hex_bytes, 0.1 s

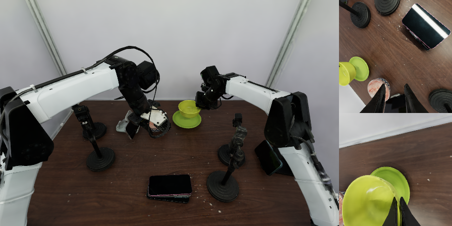R 152 492 648, -23 85 48, 96 27 0, 6. L -55 411 415, 35 94 -1, -68 25 -69, 33. Camera 583, 0 63 77, 100 0 0

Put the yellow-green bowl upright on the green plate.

8117F681F78283B79BFFF800800800800800800A27
